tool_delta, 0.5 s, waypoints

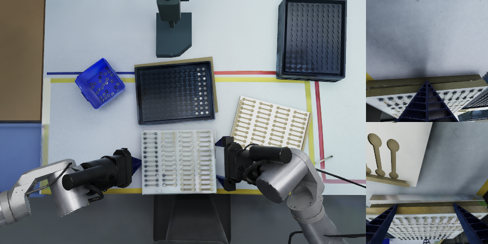R 100 735 -103, -35 94 -2, 3 -1 -100, 103. L -170 743 -110, 38 92 7, -4 -6 100, 0. Camera 765, -3 100 4, 100 3 0

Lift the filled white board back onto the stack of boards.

R480500497501498499500 L477500498499498501500
